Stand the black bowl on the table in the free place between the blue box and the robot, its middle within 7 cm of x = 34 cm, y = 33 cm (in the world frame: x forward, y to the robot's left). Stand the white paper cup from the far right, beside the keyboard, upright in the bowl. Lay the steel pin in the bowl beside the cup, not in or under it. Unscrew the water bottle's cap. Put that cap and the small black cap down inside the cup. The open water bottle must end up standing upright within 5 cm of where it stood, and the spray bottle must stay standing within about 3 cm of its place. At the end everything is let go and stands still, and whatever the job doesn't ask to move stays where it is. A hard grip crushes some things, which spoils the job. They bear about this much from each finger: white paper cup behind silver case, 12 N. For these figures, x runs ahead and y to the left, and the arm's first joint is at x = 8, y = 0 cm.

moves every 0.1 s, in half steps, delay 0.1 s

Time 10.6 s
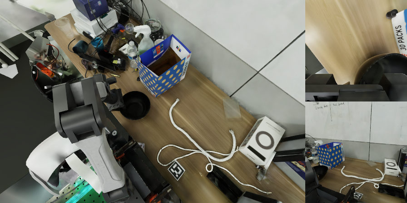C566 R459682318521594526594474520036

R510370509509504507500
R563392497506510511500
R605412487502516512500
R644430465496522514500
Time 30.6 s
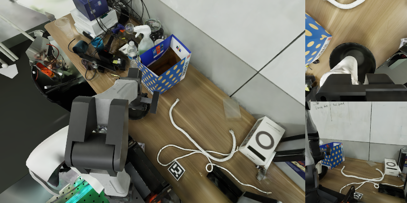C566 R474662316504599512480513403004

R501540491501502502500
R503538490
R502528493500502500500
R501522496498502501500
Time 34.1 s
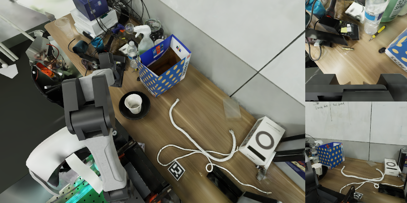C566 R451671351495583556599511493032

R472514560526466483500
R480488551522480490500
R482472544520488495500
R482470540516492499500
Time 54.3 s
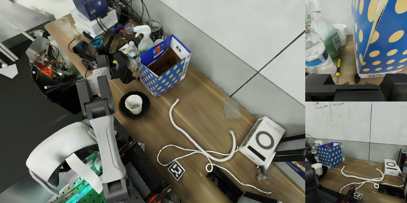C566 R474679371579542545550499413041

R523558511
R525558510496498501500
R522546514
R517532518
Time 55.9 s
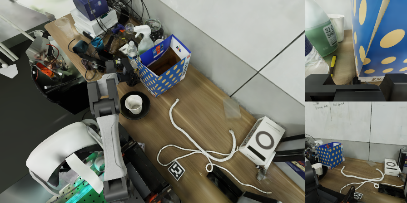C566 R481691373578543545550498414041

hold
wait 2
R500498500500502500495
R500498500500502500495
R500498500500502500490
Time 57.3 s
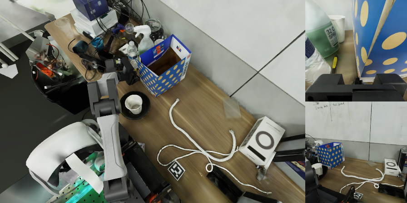C566 R480690375578543545550500413020

R492484494500500500495
R480466498504498501505
R470444500504492501500
R461422505507486502500
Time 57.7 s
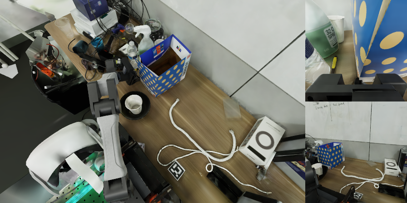C566 R480690374578543545550500413020

R453400512508474504500
R448378527511466509500
R449360535515460512500
R449350541516456516500
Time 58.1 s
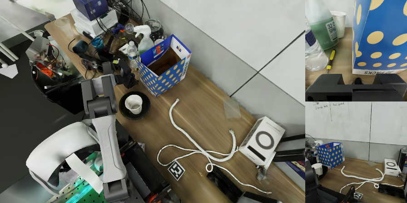C566 R477687367575547547557492418020

R450352528510450518500
R453364512502444518500
R457374492492438520500
R459380480486434522500
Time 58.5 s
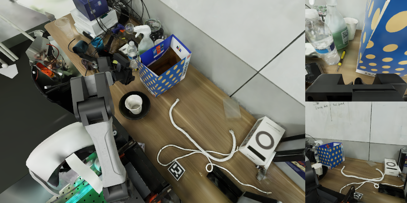C566 R472673364559554559573493433020

R467382465481430524500
R471384447474426522500
R479396421464422519500
R484410398457418517500
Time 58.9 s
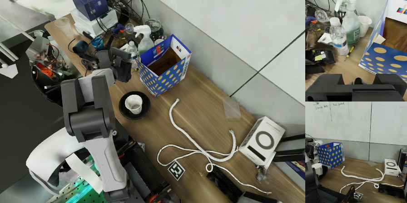C566 R469659357534568565590496457020

R496432372450418513500
R510452353444418511500
R519468347445424506500
R522476349449430505500
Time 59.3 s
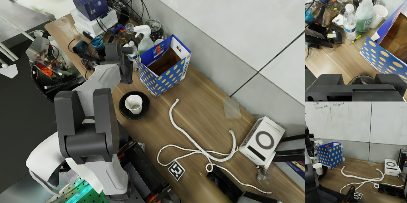C566 R472649340509584554599495491020

R519476379461444505500
R515472410475458507500
R508468449489472506500
R499468473499480504500
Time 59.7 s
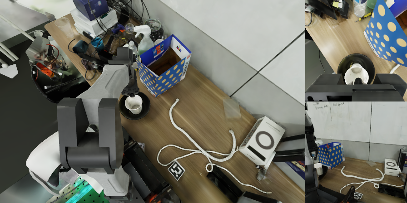C566 R477649323497594534599498513020

R494468489505486502500
R493468498508490504500
R494468502510492503500
R495468504510492503500
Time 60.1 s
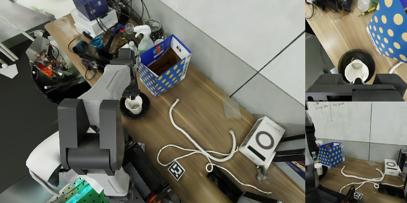C566 R477649320495595530598500518020

R496472506509494501500
R498482505507496502500
R499496503
hold
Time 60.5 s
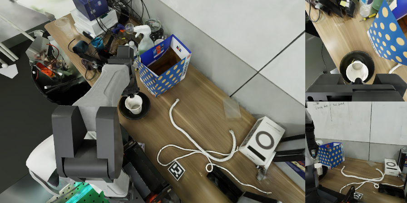C566 R477645321493594534598500521020

hold
hold
hold
R503516516506502498500
R504532528510502499500
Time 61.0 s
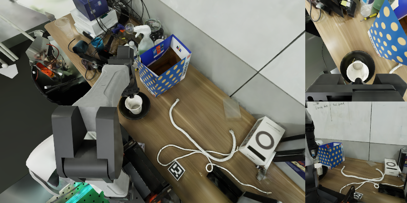C566 R476645321492594533598501521020

R503558533512502498500
R504578537510502499500
R505596532506502500500
R503604527
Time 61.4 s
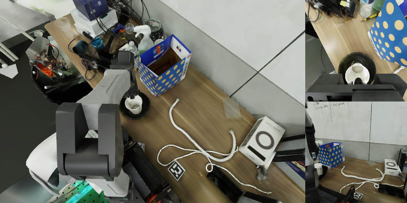C566 R477652322492593536598500521020

R503598520502502499500
R501590521
R500578519504502499500
R501574515
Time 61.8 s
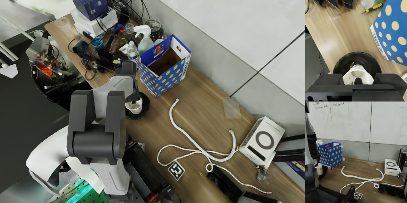C566 R477665322492594534598500521020

R501562508500502500500
R502554506
R501540508
R501530508
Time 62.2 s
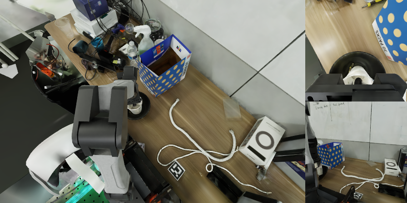C566 R477672321492594534598500521020

R501524508500502500514
R502524506499502498508
R501524504
R501520504497502499495
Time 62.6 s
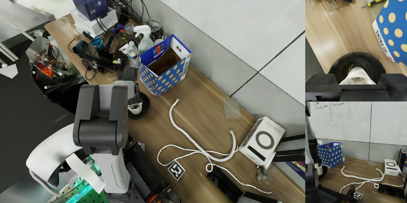C566 R477674322492594534598500521028

R501510504500502500506
R502500506
R501496508
R502496506
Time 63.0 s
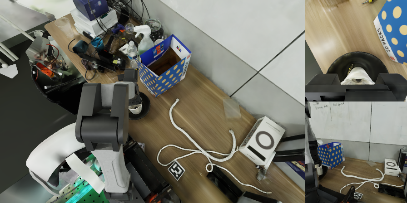C566 R477676322492594533598501521028

R501496504
R501496502
R501496504
R501496502
R501496504
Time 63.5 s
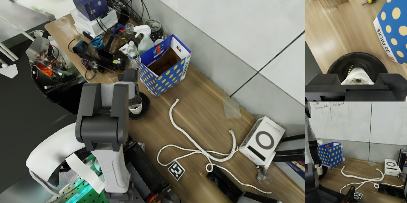C566 R477676322492594534598501521028

R501496502
R501496502
R501496502
R501496502
R501496502
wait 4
R499472490496500499500
R500444481493500498500
R500412481494502500500
R499388485
R496374506506510500500
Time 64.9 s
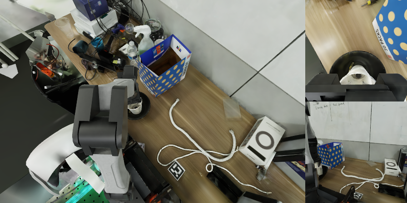C566 R477669321492594532598501520028

R491376518511518501500
R481380538519528500500
R473384556527536499500
R462388581537540498508
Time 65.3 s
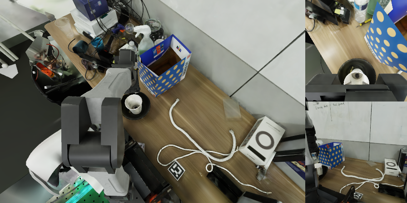C566 R476650329495590543599500511028

R458388599546540497508
R466404622553542494509
R480418643559542492500
R488446654558544490509
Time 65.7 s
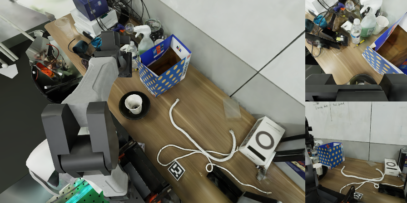C566 R470633345506578562600498493039

R493478657554544490507
R490502647545540489509
R486504638543536489505
R482498618537528491507
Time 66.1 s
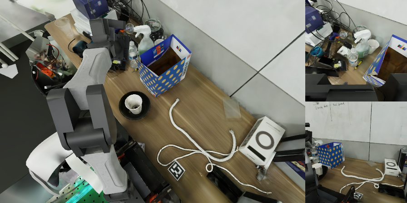C566 R468629369522559577597498474051

R480494600532520493500
R487496562522514497500
R492500532514508497500
R495510510506506498500
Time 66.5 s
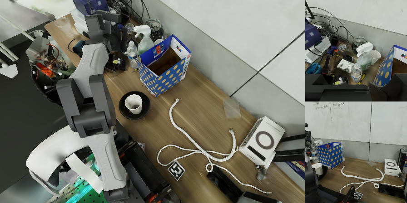C566 R465627383531547583594500465056

R494514506
R491516505
R491516505
R491516505
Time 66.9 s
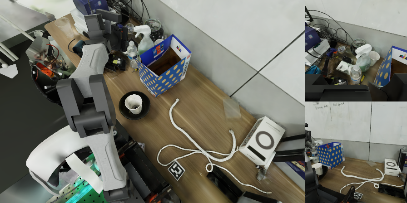C566 R466627383533545583593500463056

R491516503
R494508502
hold
R501494502
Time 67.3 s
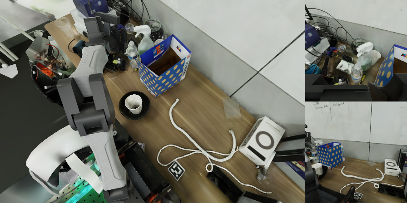C566 R465629384533546583593499464056

R503494501
R502494499
R502496499
R502496499
R502496499
hold
hold
R502496499
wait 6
R505502513504500499500
R511506526508502497500
R517520543509504497500
R523540553509504495500
R533566552504506492500
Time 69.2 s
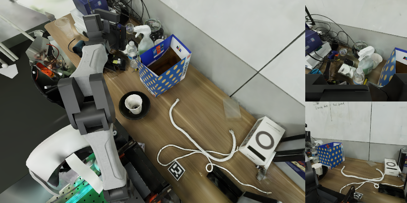C566 R464627388533541585593502463056

R540578548499508492500
R538572542499506492500
R533560539499504492500
R526548533500502494500
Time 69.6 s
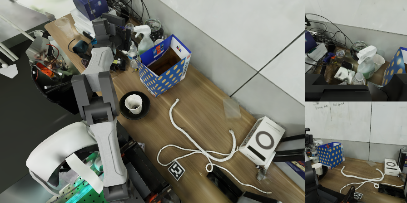C566 R468636396536539585592502460056

R521544529500502494500
R519546523498502494500
R519550519496500495500
R520550514494500494500
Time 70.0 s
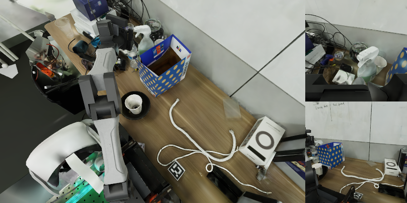C566 R470639401537536585591502459056

R519548512494500494500
R517542511494500496500
R515538507492500496500
R511538502492500496500
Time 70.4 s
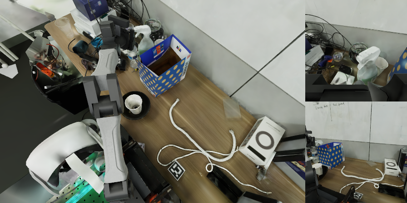C566 R472642403538535586591503459056

R510538499490500495500
R510544492488498496500
R510546492488498496500
R509548490488498496500
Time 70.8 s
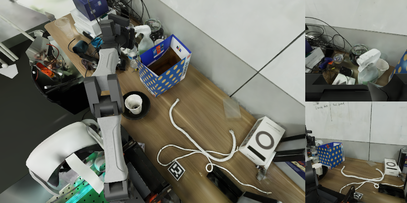C566 R472640405538533586591504459056

R509548490487498494500
R509546490488498496500
R506540492489500498500
R502530493491500499500
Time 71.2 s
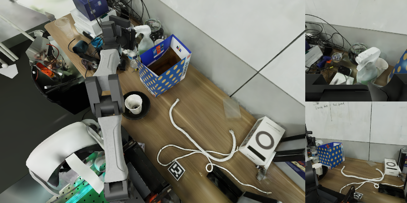C566 R473643404539535586591501459056

R498516494494498500500
R497502497
R496492499
R496492499
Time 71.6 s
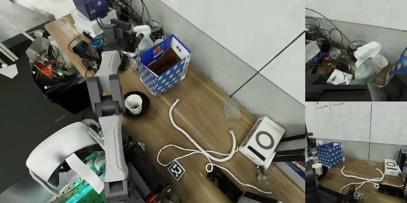C566 R474647403539538584591499459056

R497492499
R497492499
R497492499
R498490501
R498488501
R499486503
R499486503
R499486503
R499486503
R501486502
R501486502
R499488503
R499484503502500499488
R499480503502500499488
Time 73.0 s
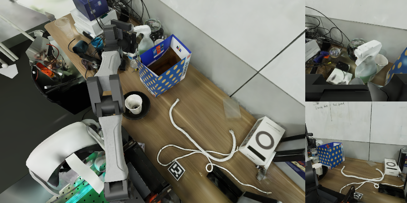C566 R473648403538538584591499459052

R499480503502500499460
R499478503504500501461
R499478504504500501467
R499484504504502499474
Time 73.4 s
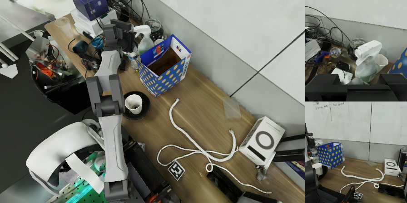C566 R473648403538539584591499459027

R499486503504502499474
R499484504504502501474
R503536484491500499490
R505588465478498499490
R504630444467496497490
